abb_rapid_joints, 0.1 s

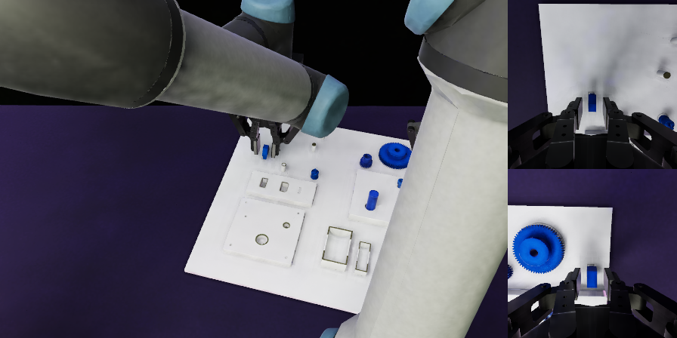R joints -204 -72 120 -138 -90 -9, 507 -327 38, 0 0 -100, -26 -97 0, 28. L joints -219 -60 101 -131 -90 -24, 557 -29 36, -1 0 -100, -26 -97 0, 25. Camera -115 -3 713, 67 0 -74, -1 -100 0
T_ROB_R: MoveAbsJ [-203.9,-72.0,119.7,-137.7,-89.9,-8.9], vmax, fine, tool0;
T_ROB_R: g_MoveTo 28.2;
T_ROB_L: MoveAbsJ [-219.1,-60.0,100.7,-130.5,-90.1,-24.0], vmax, fine, tool0;
T_ROB_L: g_MoveTo 25.4;

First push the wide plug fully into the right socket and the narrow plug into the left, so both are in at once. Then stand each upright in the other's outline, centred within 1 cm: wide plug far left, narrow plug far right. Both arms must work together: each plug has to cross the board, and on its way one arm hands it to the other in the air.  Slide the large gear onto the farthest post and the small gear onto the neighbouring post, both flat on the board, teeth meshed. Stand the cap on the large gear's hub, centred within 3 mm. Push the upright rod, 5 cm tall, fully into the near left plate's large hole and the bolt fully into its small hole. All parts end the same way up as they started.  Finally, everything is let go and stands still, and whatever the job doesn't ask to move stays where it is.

T_ROB_R: MoveAbsJ [-203.9,-72.0,119.7,-137.6,-89.9,-8.9], vmax, fine, tool0;
T_ROB_R: g_MoveTo 0.5;
T_ROB_L: MoveAbsJ [-219.1,-60.2,100.6,-130.5,-90.0,-24.3], vmax, fine, tool0;
T_ROB_L: g_MoveTo 0.5;
